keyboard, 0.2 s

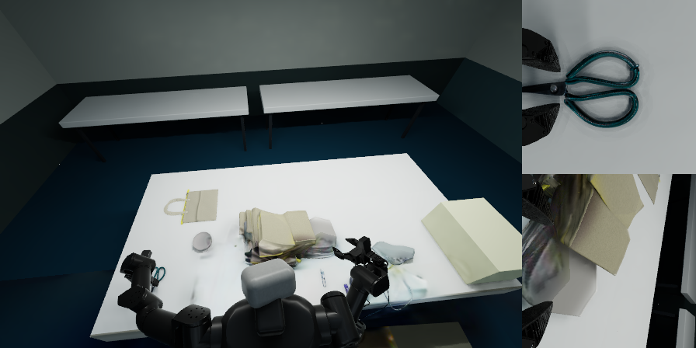R 405 1115 490, -40 56 72, 88 1 48, 92. L -694 1332 333, 0 100 -5, 100 0 2, 41. Camera 1349, -2 73 68, 100 3 0

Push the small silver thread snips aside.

L> a1
